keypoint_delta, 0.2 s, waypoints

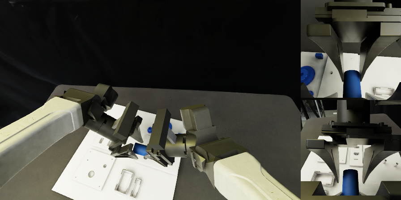R -15 469 170, -84 50 21, 24 0 97, 29. L -56 476 182, 77 60 -22, -25 -3 -97, 53. Camera 569, -2 78 63, 100 3 0

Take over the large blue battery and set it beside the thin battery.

R500498500507501530494501473 L498492496503500509500497501
